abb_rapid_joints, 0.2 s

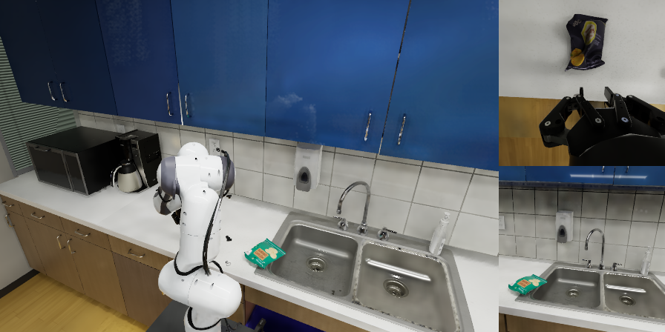R joints 1 10 41 -132 -21 142 -129, 417 351 108, 14 -3 -99, 9 -100 4, 50. Camera -489 -381 962, 83 38 -41, 41 -91 0
MoveAbsJ [0.6,10.4,41.3,-131.5,-21.4,142.2,-129.3], vmax, fine, tool0;
g_MoveTo 50.0;

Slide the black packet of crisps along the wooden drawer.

MoveAbsJ [5.1,21.8,35.6,-128.9,-32.2,149.0,-121.4], vmax, fine, tool0;
g_MoveTo 49.7;
